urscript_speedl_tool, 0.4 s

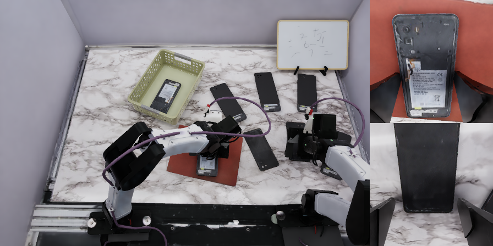R 395 919 386, 5 87 49, 100 0 -10, 92. L 63 918 392, 4 89 45, 100 -1 -8, 75. Camera 940, -2 87 49, 100 2 0

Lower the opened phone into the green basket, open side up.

speedl(in_tool([0.040, 0.014, -0.075, -0.06, 0.06, 0.07]), a=5) # right
rq_move(0) # right
speedl(in_tool([0.089, -0.013, -0.134, -0.01, 0.00, 0.05]), a=5) # left
rq_move(86) # left
